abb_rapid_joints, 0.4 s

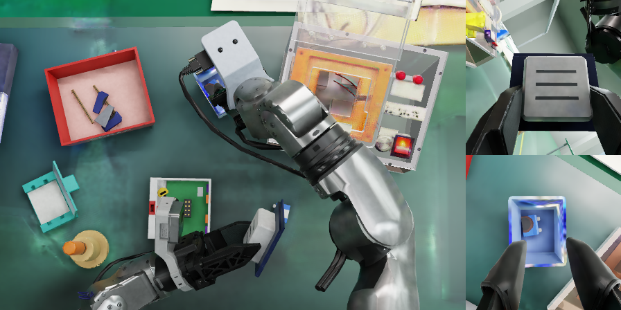R joints -82 -24 53 37 78 62 -17, 386 -27 85, 45 25 -86, 50 -87 1, 33. L joints -2 23 -31 -8 -72 19 -40, 175 -49 137, 35 -90 27, -47 8 88, 50. Camera 169 -15 859, 15 -2 -99, -1 -100 1
T_ROB_R: MoveAbsJ [-81.8,-24.4,52.8,37.3,78.1,62.3,-16.5], vmax, fine, tool0;
T_ROB_R: g_MoveTo 32.5;
T_ROB_L: MoveAbsJ [-2.2,22.8,-30.8,-8.0,-72.4,19.4,-39.9], vmax, fine, tool0;
T_ROB_L: g_MoveTo 49.8;

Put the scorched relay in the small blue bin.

T_ROB_R: MoveAbsJ [-54.9,-58.3,33.8,-19.0,85.9,51.9,-14.2], vmax, fine, tool0;
T_ROB_R: g_MoveTo 32.1;
T_ROB_L: g_MoveTo 8.7;
